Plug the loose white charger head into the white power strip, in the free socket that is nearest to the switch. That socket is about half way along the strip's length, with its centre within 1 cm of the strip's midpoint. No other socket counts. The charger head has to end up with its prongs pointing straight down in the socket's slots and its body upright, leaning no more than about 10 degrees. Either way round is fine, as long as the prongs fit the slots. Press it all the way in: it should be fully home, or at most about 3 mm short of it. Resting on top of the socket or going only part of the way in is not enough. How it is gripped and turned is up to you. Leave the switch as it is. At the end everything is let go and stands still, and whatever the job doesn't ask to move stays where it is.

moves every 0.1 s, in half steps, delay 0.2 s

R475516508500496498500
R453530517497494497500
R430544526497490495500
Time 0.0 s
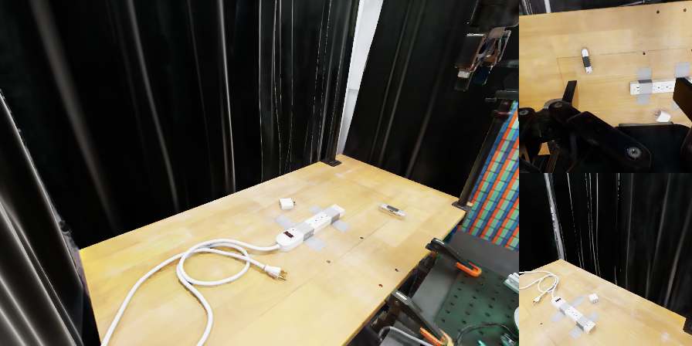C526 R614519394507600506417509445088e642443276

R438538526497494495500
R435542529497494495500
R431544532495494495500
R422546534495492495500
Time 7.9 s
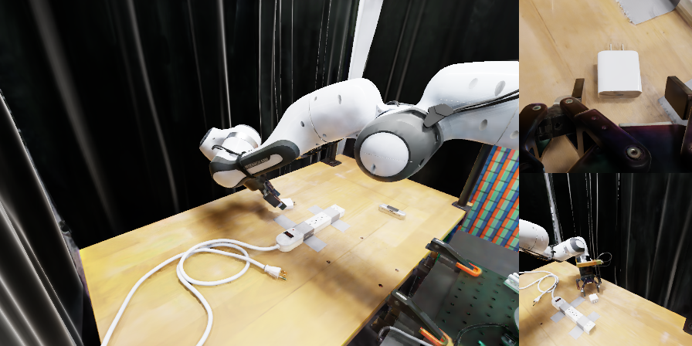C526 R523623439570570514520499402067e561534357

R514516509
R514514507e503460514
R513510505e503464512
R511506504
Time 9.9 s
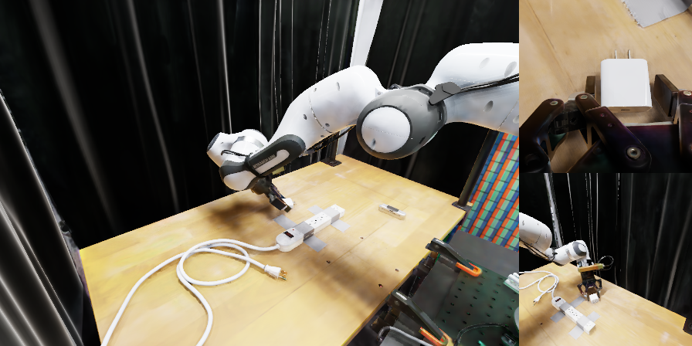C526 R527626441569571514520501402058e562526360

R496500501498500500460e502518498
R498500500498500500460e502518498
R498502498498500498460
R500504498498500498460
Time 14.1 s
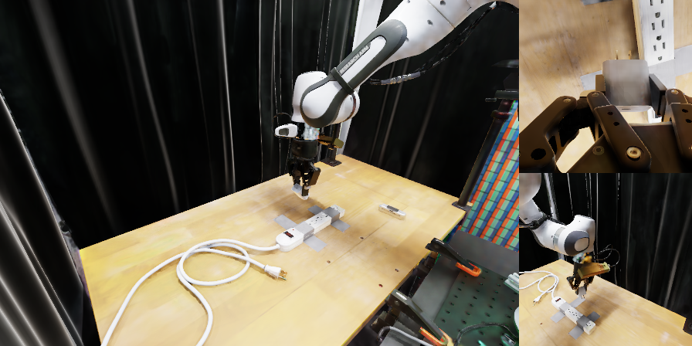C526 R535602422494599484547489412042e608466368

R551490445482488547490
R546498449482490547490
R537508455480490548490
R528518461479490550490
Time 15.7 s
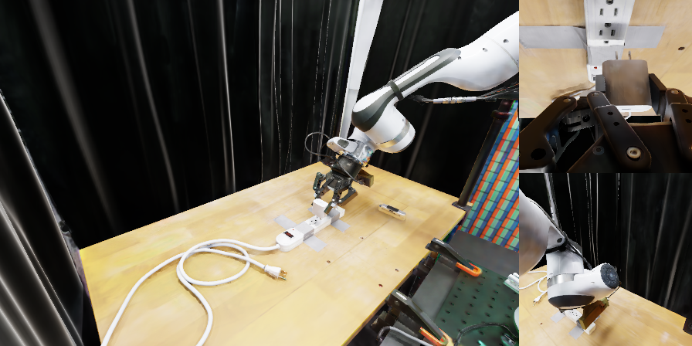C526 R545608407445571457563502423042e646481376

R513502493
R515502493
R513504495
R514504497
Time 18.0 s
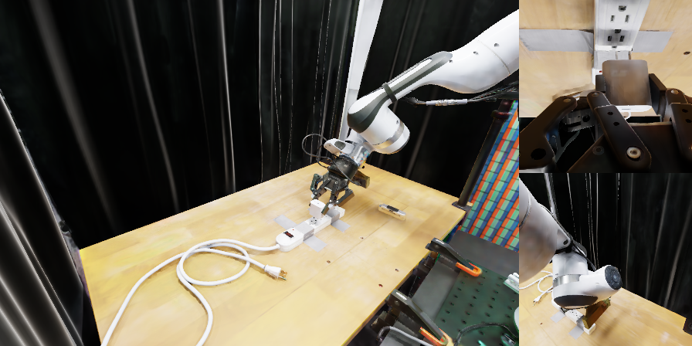C526 R544609409445572457564503423042e643483377

R491510504
R494506501
R498502502
hold
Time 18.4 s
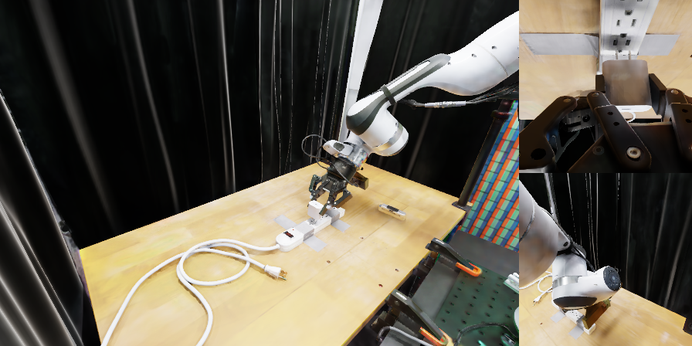C526 R543611409444572458563503422042e643483378

hold
hold
hold
hold
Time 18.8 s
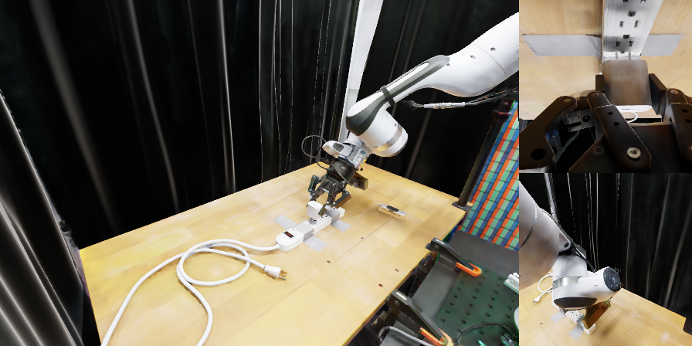C526 R542611410444572458562503422042e643484378

hold
R502502498
R502506500
R502510500
R502512498
R500512498
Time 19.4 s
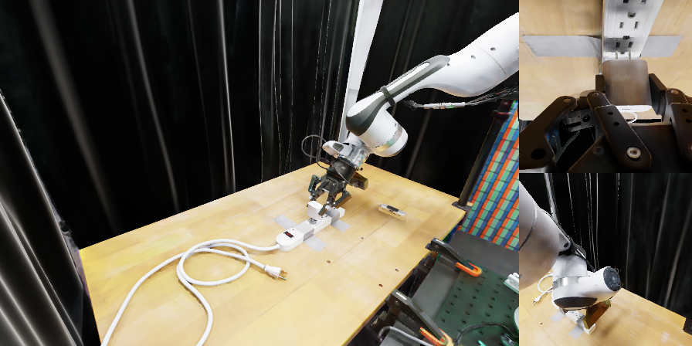C526 R543611410445572458563503422042e643484378

R498510500
R498508500
R498506502
R498504502
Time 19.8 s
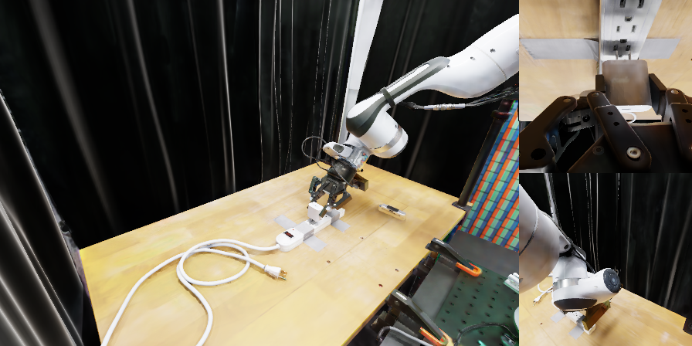C526 R543612410445572458563503422042e643485378

R498504502
R498504502
R498504500
hold
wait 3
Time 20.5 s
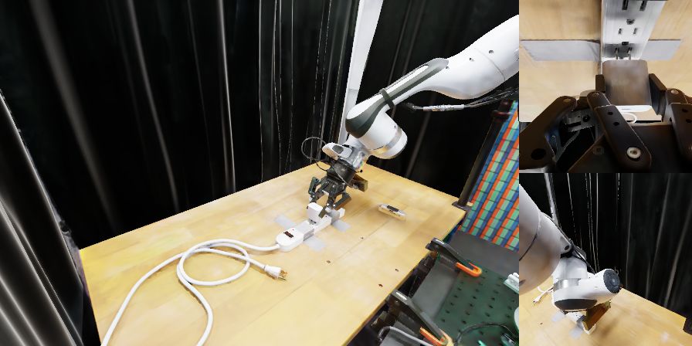C526 R543613410445572458563503422042e643485379

R500502502
R500506502
R500506500
R500504500
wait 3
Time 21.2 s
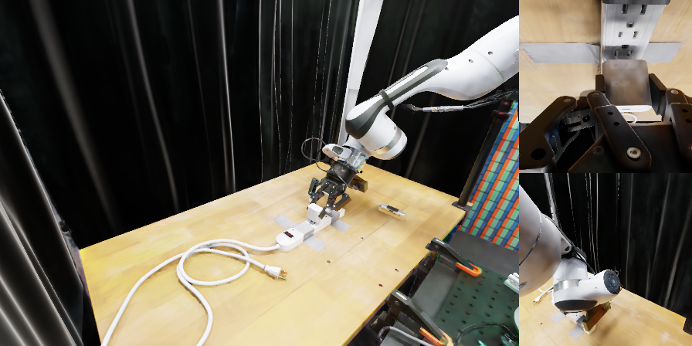C526 R543614410445572458563503422042e643486379

R500504500
R500510502
R500516502502500500490
R498520502
R500524502503500497490
R500530502
R500532502
R500536502
R500538502
R500540502
R500540502
R501542504
R501544504
R501546504
R501544504
R501540504
R500536502
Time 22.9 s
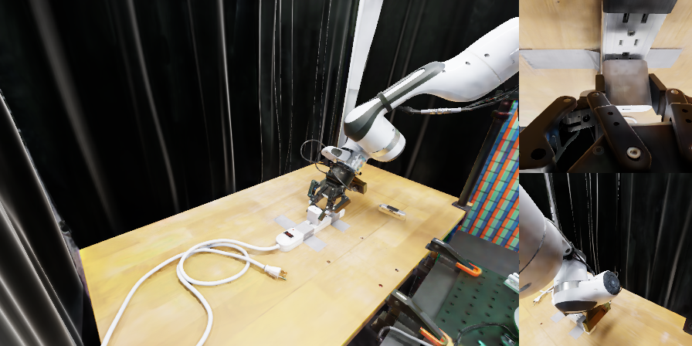C526 R543616410446573458563502422042e642486380

R500534502
R500536502
R501538504
R501538504
R501538504
R501538504
R501538504
R501538504
R501538504
R501538504
R501538504
R501538504
R501538504
R500538502
R500538502
R501536504
R500518502
R500500500500500502490
R500502500500500502532
R500502500500500502532
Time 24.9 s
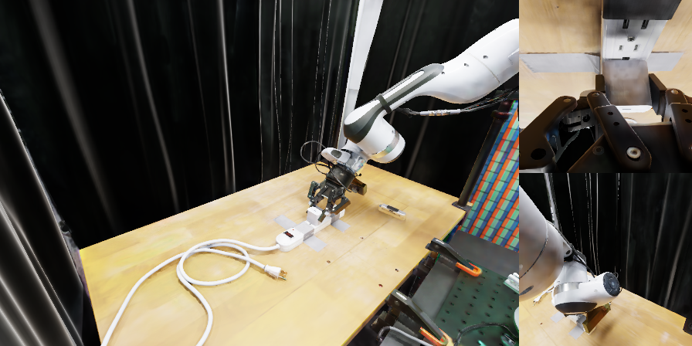C526 R543617410446573458563502422042e642487380

R500502500500500502532
R502500500500500500525
R502500500500500500516
R502500500500498500508
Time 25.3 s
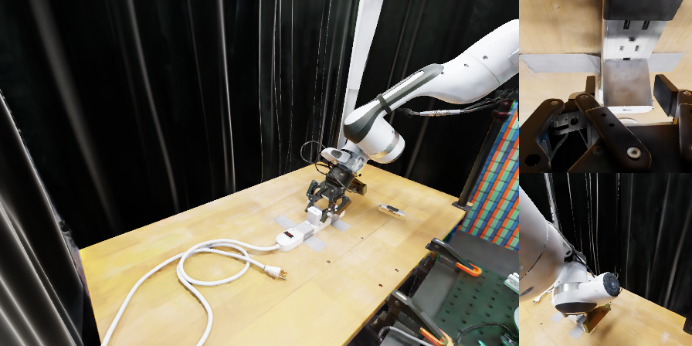C526 R543617410445573459563503422070e642487380

hold
hold
hold
hold
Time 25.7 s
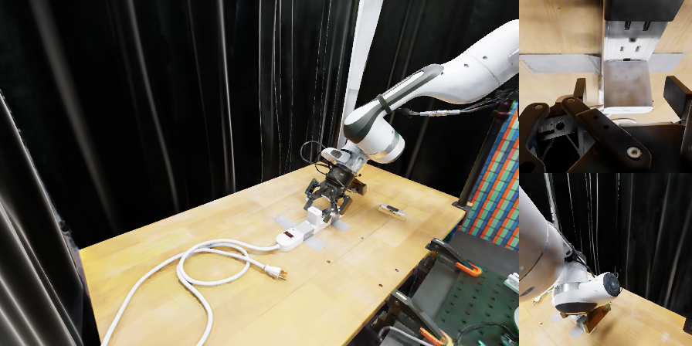C526 R543616411446573459563503422074e643486379

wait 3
R512468508
R524438517
R544394529
R557358536
R550380523
R536418506
R516458488
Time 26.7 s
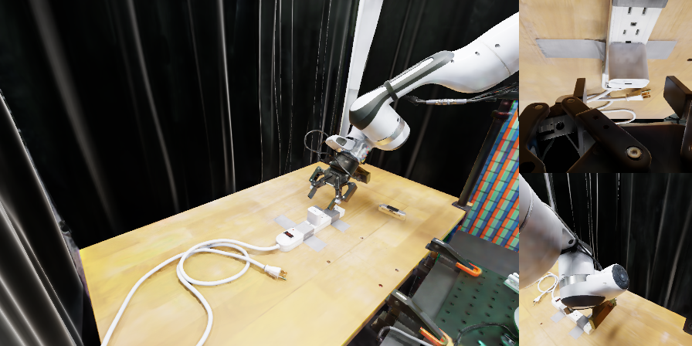C526 R549603417445573459564504423074e645482376

R501480477
R497486476
R498488484
R503488493
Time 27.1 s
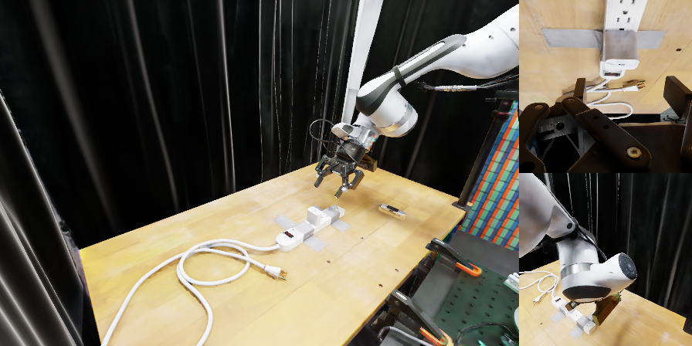C526 R550599416446573458564503423074e646477373

R506490499
R505492503
R504496501
hold
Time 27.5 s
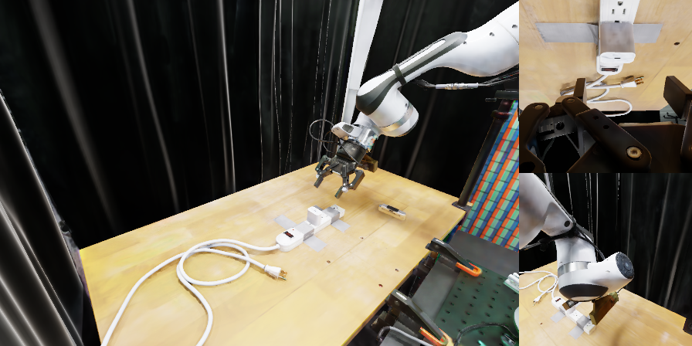C526 R550598415446573458564503423074e646475373

hold
hold
hold
hold
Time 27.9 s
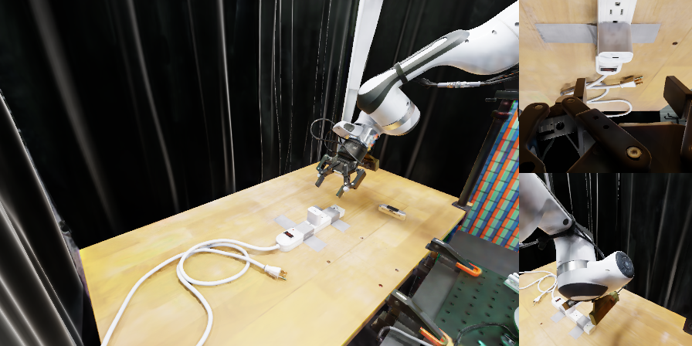C526 R551598415446573458563502423074e646475372

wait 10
R499500504
R499500504
R499500504
hold
hold
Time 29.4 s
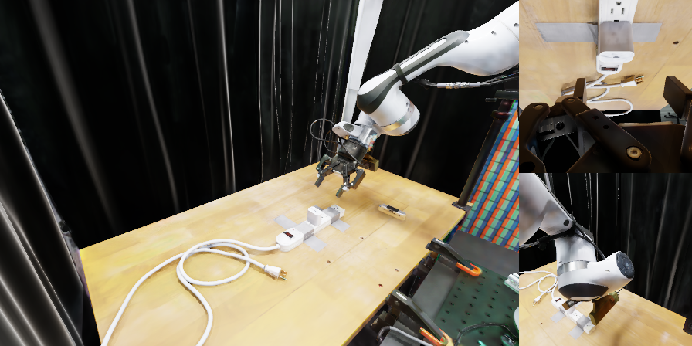C526 R551598415446573458563503422074e646475372

done
